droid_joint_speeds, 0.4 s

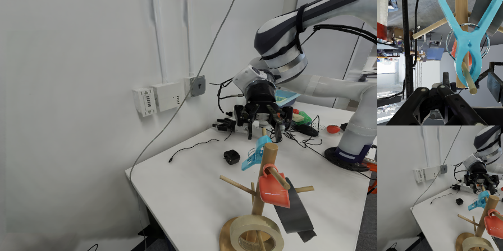R joints -24 45 26 -75 39 73 -125, 574 155 329, -53 78 -32, -83 -56 1, 54. Camera 442 468 517, 71 -54 -45, -63 -77 -6

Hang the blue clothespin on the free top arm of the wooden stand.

[-0.01, 0.15, 0.01, 0.31, -0.03, -0.15, 0.09, 0.38]
